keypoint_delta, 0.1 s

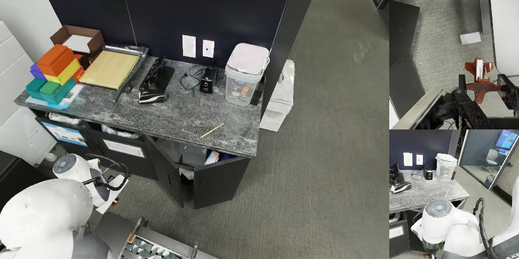R -352 901 285, 6 100 3, -49 6 -87, 37. Camera 1017, 0 82 58, 100 0 0

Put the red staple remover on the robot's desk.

R505517425497499468532496534
